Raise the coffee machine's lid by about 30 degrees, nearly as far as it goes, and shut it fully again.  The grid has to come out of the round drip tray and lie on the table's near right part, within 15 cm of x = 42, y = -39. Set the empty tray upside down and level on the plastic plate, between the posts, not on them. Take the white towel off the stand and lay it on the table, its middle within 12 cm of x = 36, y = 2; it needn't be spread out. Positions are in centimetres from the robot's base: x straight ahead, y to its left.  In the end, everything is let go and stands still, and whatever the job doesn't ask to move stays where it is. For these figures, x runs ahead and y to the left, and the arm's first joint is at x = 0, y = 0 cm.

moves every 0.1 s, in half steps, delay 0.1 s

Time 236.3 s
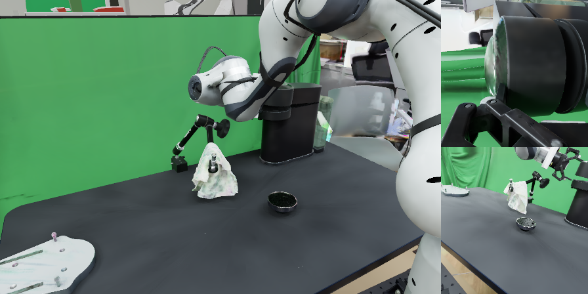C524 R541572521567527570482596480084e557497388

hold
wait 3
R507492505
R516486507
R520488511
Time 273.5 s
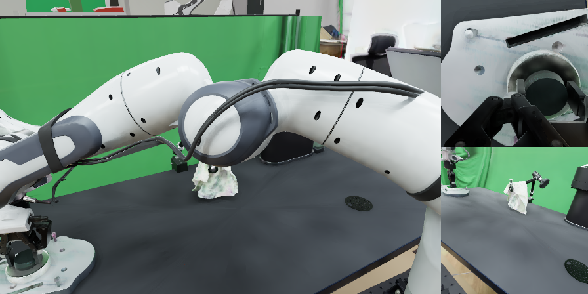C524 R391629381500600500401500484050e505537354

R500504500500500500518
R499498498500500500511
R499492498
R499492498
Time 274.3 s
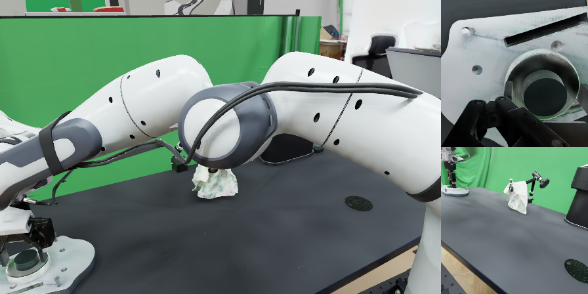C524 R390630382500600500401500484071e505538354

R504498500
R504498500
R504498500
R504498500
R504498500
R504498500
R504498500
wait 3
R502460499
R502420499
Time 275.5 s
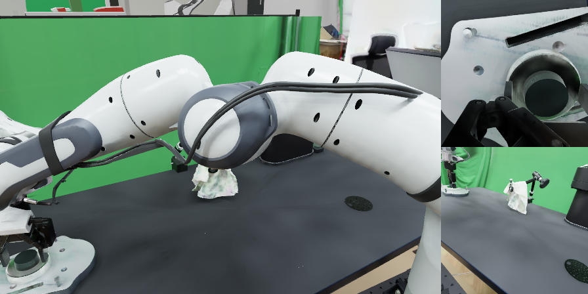C524 R391630382500600500401500484071e505537354

R513394506500500500505
R525384511499500498505
R564400530496500498506
R597420548
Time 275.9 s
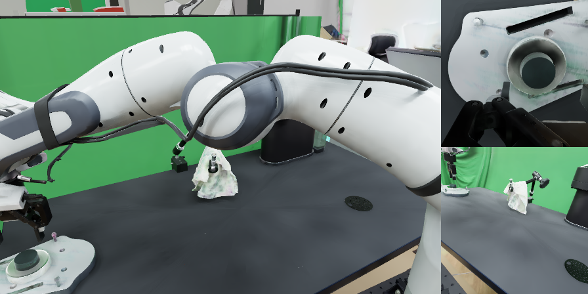C524 R390615384499600502401500484076e507529355

R632442565495502499500
R649452576494502501500
R664458577
R668460572
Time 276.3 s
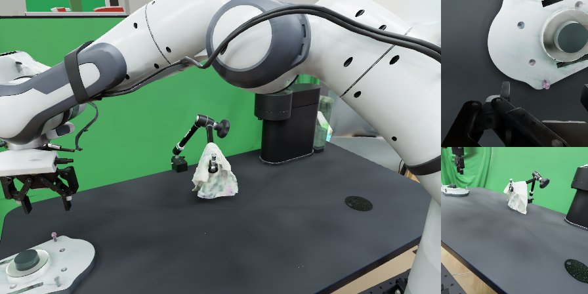C524 R405605398501600502401501486077e516511362

R668458568497500502500
R664458565
R660456565498502504505
R655456566498502504505
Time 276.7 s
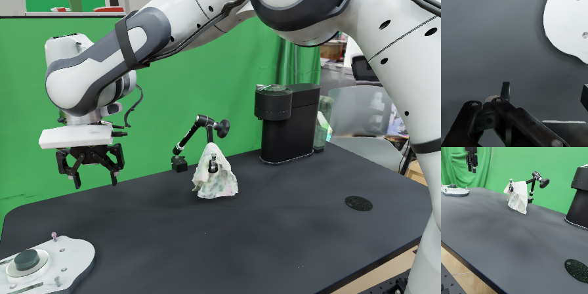C524 R428598413502600501401502487078e531495367

R653456569
R647456572
R643458573500502507500
R639460575500502507500
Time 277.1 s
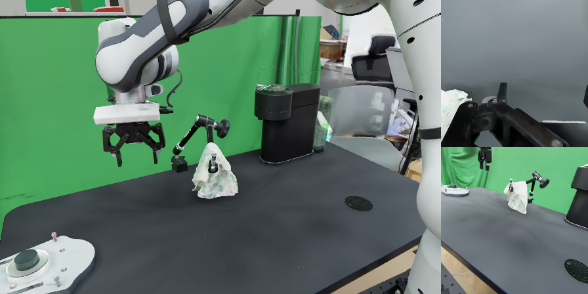C524 R450591427503600499401503488082e544484367

R637468574501502506500
R633474576501500506500
R629486576501500506500
R624494576501500506500
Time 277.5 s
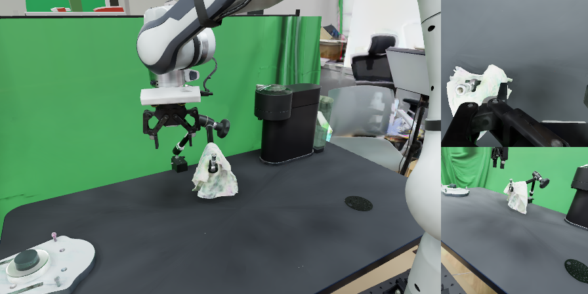C524 R472585441503600499401503490082e553478366

R619502575502500508500
R614506575502498508500
R589508560502498508500
R567506545502498508500
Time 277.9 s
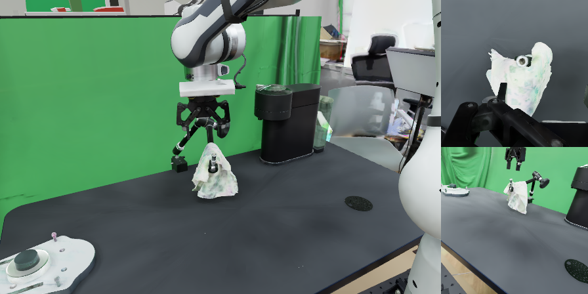C524 R492585454503600499401503490082e560476367

R532504523502498508500
R508504507503498505500
R495502499503500505500
R491502496503500505500
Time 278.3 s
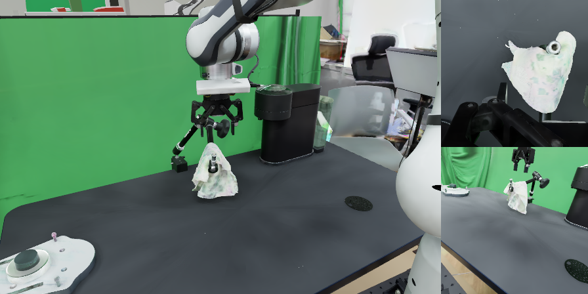C524 R499585459503600498401502489082e562476368

R492502498503500505500
R492502498503500505500
R494502497
R498502497
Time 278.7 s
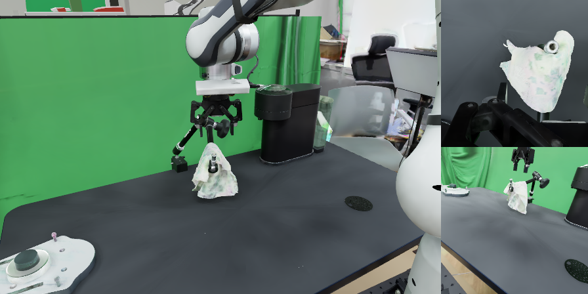C524 R498585459501600499401501490082e562476368

hold
hold
hold
hold
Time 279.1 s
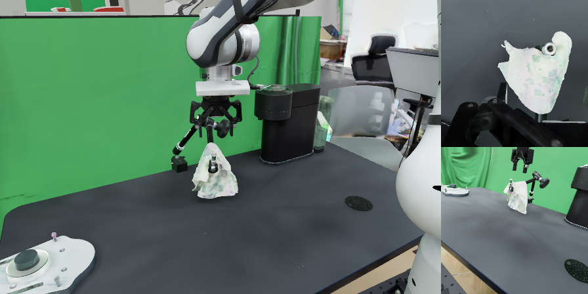C524 R498586458500600500401500489082e562476367

hold
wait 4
R493520504
R491540508
R489556509
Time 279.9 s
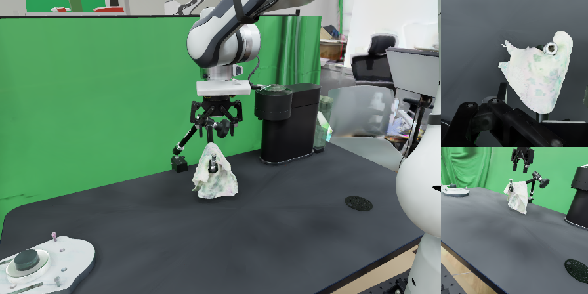C524 R498586458500600500401500489082e562476368

R488564511
R491554512
R493546511
R494538513
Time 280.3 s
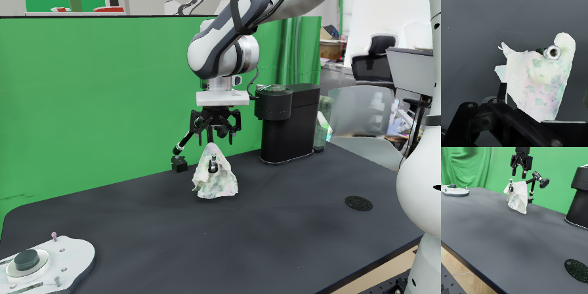C524 R497593458499600499401499489082e561478370

R495532512
R497530511
R497530511
R499530510
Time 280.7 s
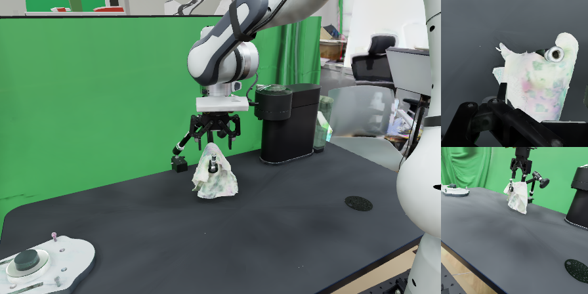C524 R497597459499600499401499489082e561479372

R499530510
R499526510
R499520510502500496485
R499516510502500496485
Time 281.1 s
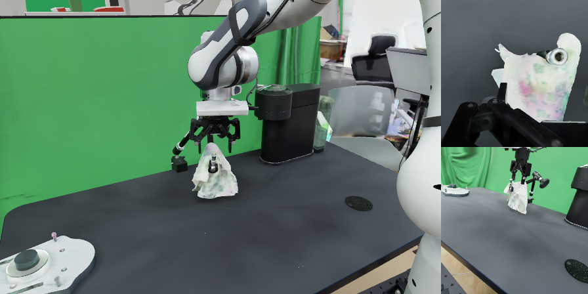C524 R496599459498600498401498490080e560480373

R499512510502500496489
R499510510
R498510508
R498510508
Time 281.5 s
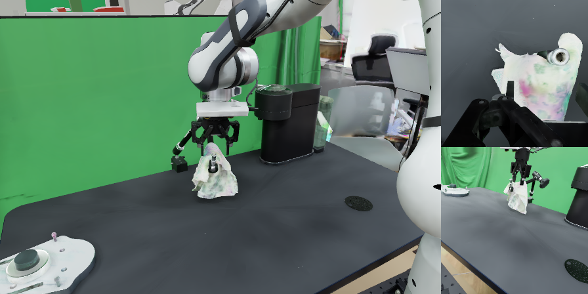C524 R497600459499600499401499489068e560481373

R497506506
R497504506
R497500506
R497498506
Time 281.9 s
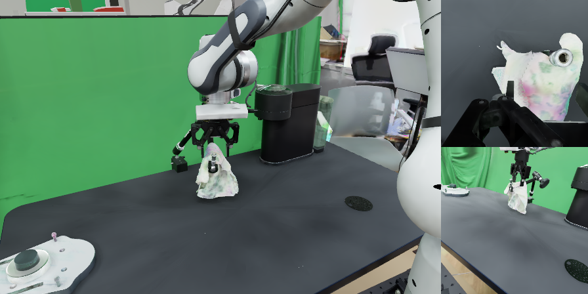C524 R497601459500600499401500489068e560481374

R498498504
R498498501500500500475
R500498500500500500475
R501498497500500500460
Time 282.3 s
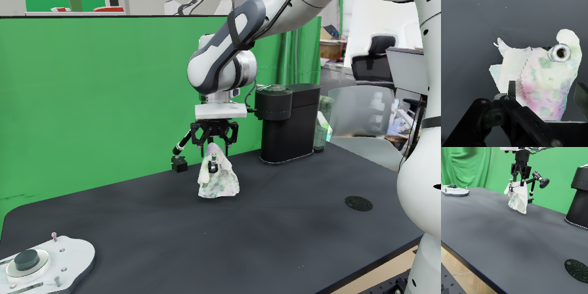C524 R496601460500600500401500489060e559481374

R504502495499500498460
R503508494497500499460
R502512492497500499460
R502512492497500499460
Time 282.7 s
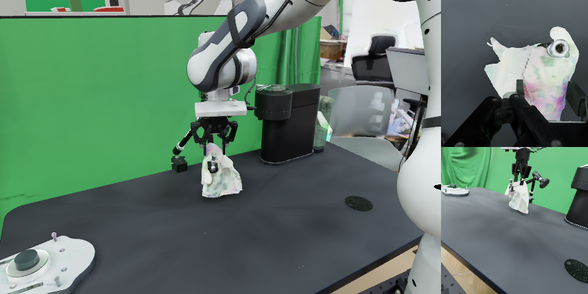C524 R496600461500600501401500489049e560481374

R502512492497500499460
R502512492
R502512492
R502512492
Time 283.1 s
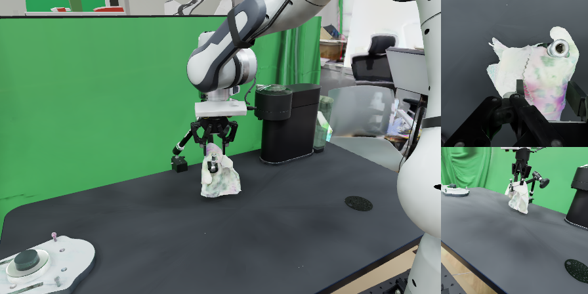C524 R496600461500600501401500489049e560481374

R502512492
R502488492
R502466492
R502424492
R503388489
R503352485
R500332479
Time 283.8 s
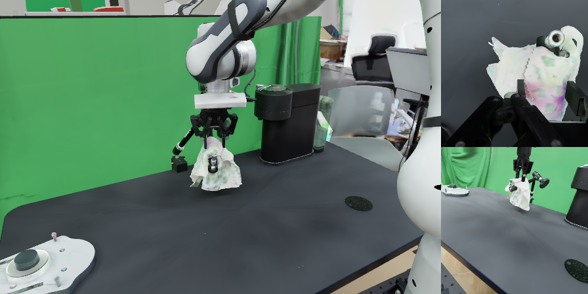C524 R496592463501600502401501490047e560479372

R499326475495498503490
R500328472493498504490
R506346462493496504490
R510362453493494504490
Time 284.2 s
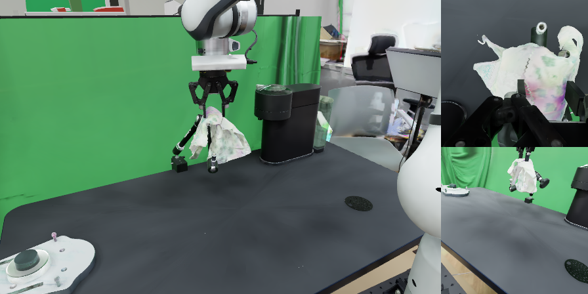C524 R496570463502600503400502492046e562475365

R520400431493494504490
R527432411493494504490
R532460403492494502490
R541482391492494502490
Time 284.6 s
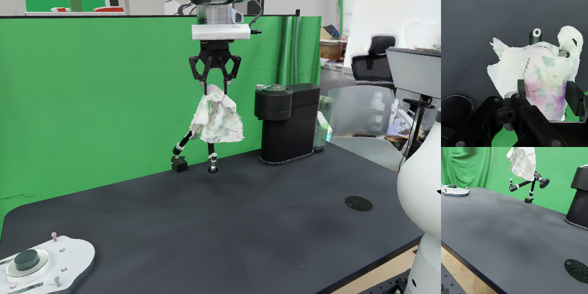C524 R498551458501600503400502492046e565470357

R550496382492494502490
R555502374493494504490
R547502393495494503490
R549508396498494504490
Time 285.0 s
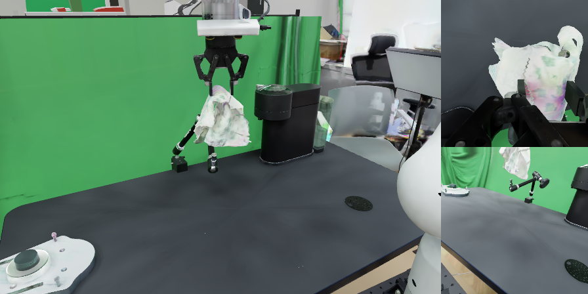C524 R502550446502600500400502492046e568466347

R550516398500494504490
R553526391500494504490
R544522412500494504490
R545530414500496500490
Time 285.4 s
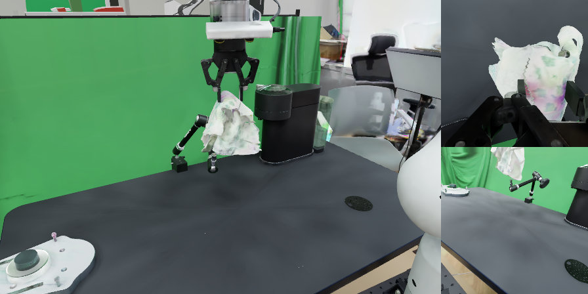C524 R508551434503600500400503491046e572463336

R546540416502496496490
R547548413500496493490
R550560414502496487490
R553566419503496482490
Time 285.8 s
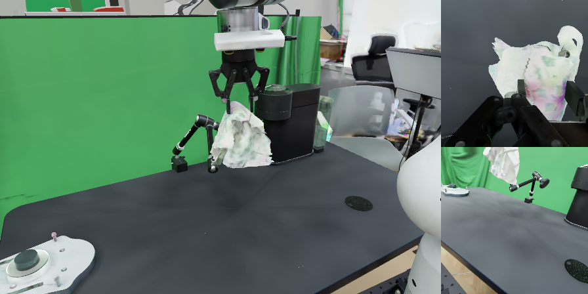C524 R512555426505600499401505491046e574462329

R556572424506498478490
R555578432507498475490
R556582436507500475490
R556584440507500475490
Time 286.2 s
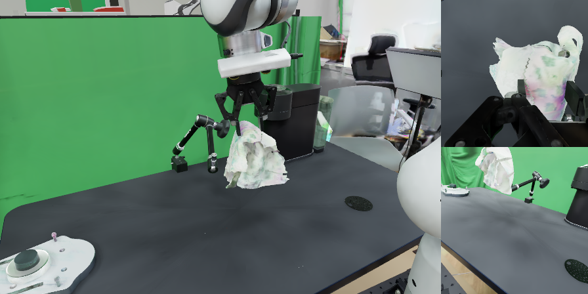C524 R519566416517599500402517489046e575462323

R547564453506500483490
R547564453506498483490
R549568453505498481490
R554578449506500478490
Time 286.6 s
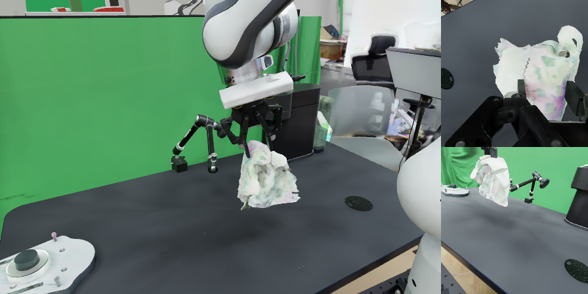C524 R524576410527596501404527489046e574462323

R544566456505500481490
R544570456503500482490
R546574455502500480490
R549584453503500477490
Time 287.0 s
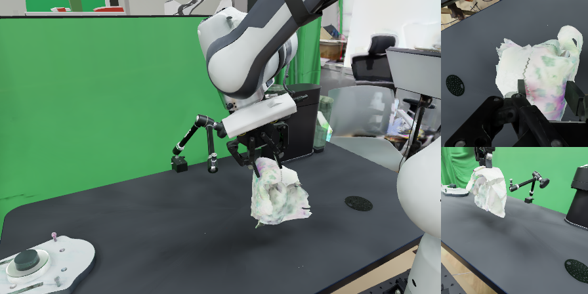C524 R529585404537593503408537490046e573462323

R542572460502500483490
R541576463502500483490
R538574467502500483490
R538570469501500486490
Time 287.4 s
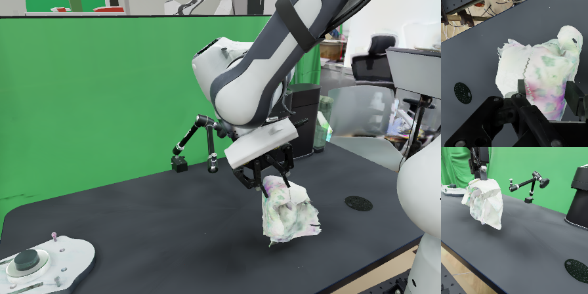C524 R534595399546589505412546491046e570463328

R531568473500500488490
R525562479500500491490
R522554483499500494490
R519540485
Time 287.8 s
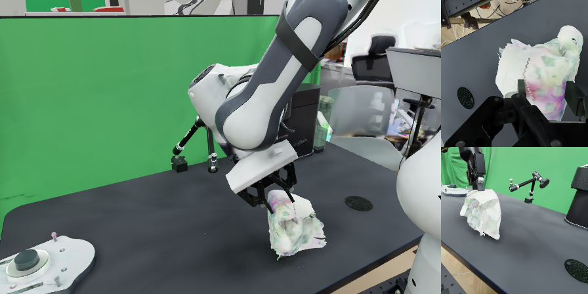C524 R536603397551586507415552491046e568463334

R519542480495502496490
R520540482
R517534486
R514530488
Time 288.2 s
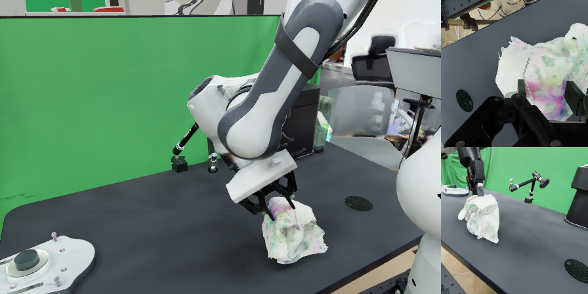C524 R537607396553585507416553491046e566464339

R514528488498500497490
R512528489
R511524487
R507518489
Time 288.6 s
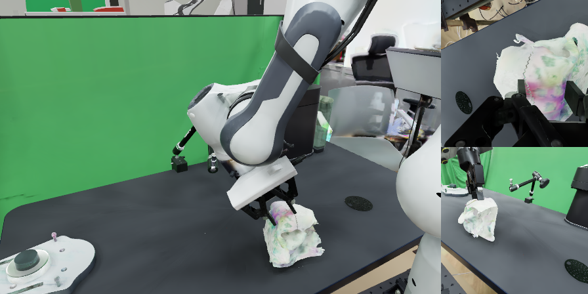C524 R538610396554584507417554491046e565465342

R508512491
R507508492
R508508491
R508506491
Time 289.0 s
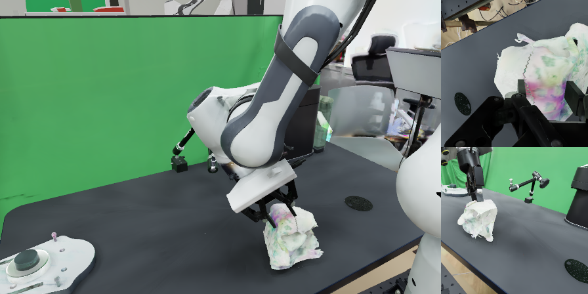C524 R538611396554584507417555491046e565465343

R508506491
R509506492
R508506493
R508504493
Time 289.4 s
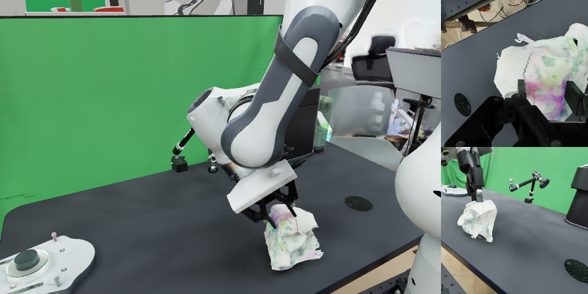C524 R538611395554584506417555491046e565465344

R506504494498500501514
R506504494500500500507
R504502495500500500507
hold
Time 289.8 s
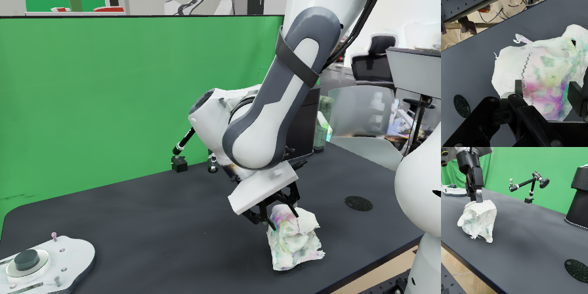C524 R539612395554584506417554491052e565465344

R498496504
R496496505
R498496504
R498496504
R498496504
R498496504
R498496504500500500512
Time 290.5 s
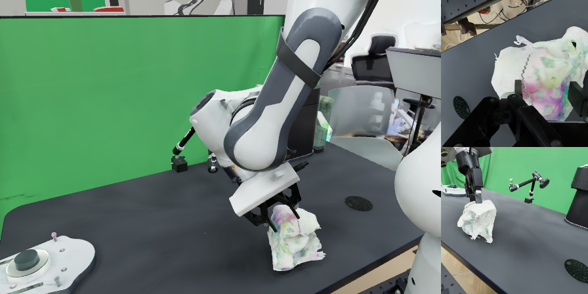C524 R539613394554584505417554491052e565465344

R499494503500500500512
R499496503500500500520
R499496503500500500512
R487478501500500500515
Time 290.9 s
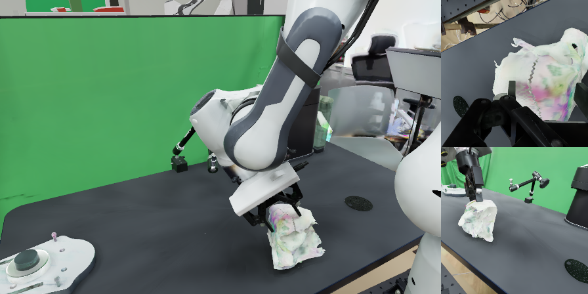C524 R539612394554584506416554491069e565465343

R474458499500500500507
R466438497500500500509
R465424490
R471404494493498508500
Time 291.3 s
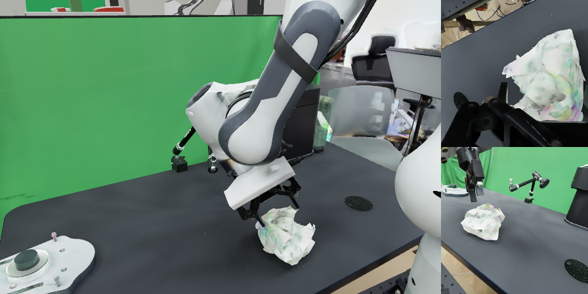C524 R536610396553585507416553493081e565465342

R479388496493498520500
R488374500491498528500
R499366503494496533500
R504366500493496536500
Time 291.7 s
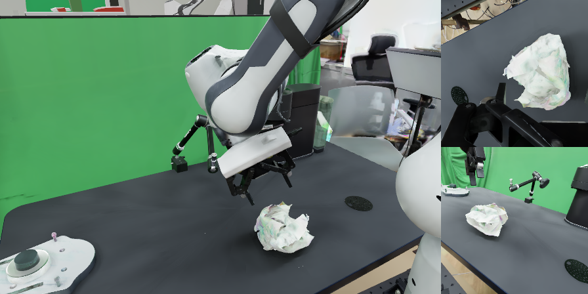C524 R530594397543590505410543493084e570463326

R508370493493496536500
R510412485494496526500
R509452479495494515500
R506486474492494507500
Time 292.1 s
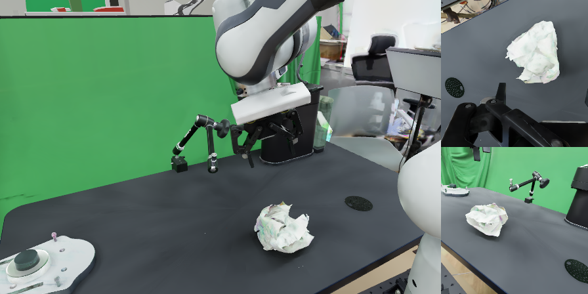C524 R530576401528596506404528492084e578463310

R505506472490496503500
R502508476489498501500
R502508480489498501500
R503504485491498500500
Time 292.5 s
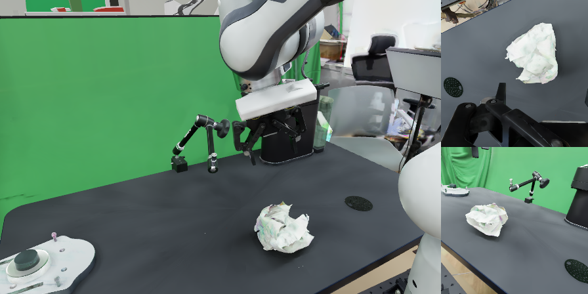C524 R531575399526596505404527491084e580464307

R501500490
R499500494
hold
hold
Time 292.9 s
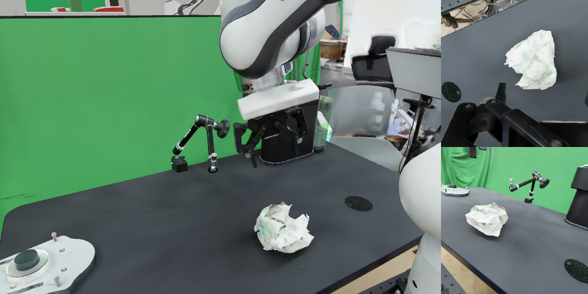C524 R531576397526597502404526489084e580464307

hold
hold
hold
hold
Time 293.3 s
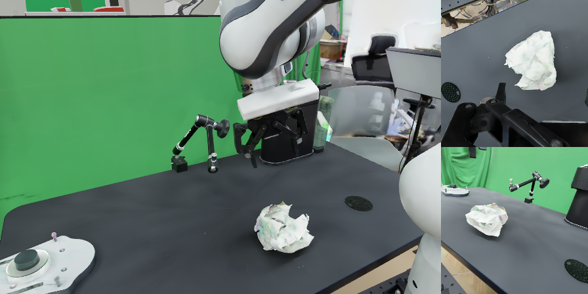C524 R531576397526597502404526489084e580464307

hold
hold
hold
hold
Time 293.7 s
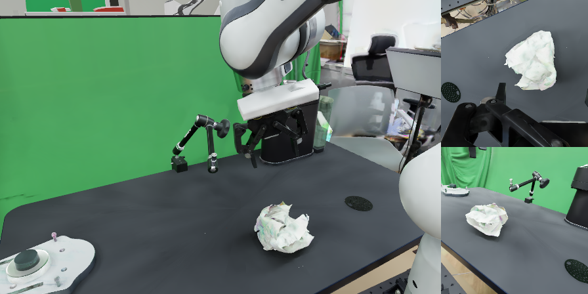C524 R531576397526597502404526489084e580464307

hold
hold
hold
hold
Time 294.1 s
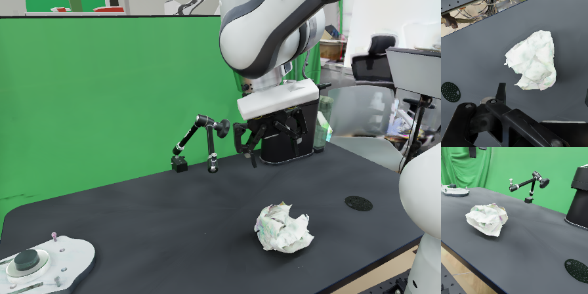C524 R531575397526597502404526489084e580464307

done
